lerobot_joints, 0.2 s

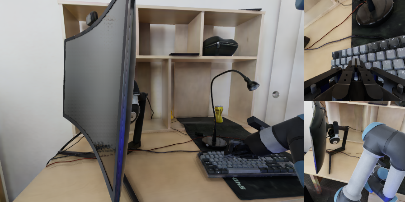R joints -215 -59 149 -211 -49 -7, 498 9 64, 70 31 -65, -8 -86 -50, 1. Camera 22 393 375, 97 -16 -18, -16 -99 -1
{"j1.pos": -215.4, "j2.pos": -59.2, "j3.pos": 148.9, "j4.pos": -210.6, "j5.pos": -48.8, "j6.pos": -6.8, "grip.pos": 1}

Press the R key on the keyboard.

{"j1.pos": -215.4, "j2.pos": -58.6, "j3.pos": 148.8, "j4.pos": -211.1, "j5.pos": -48.8, "j6.pos": -6.9, "grip.pos": 0}
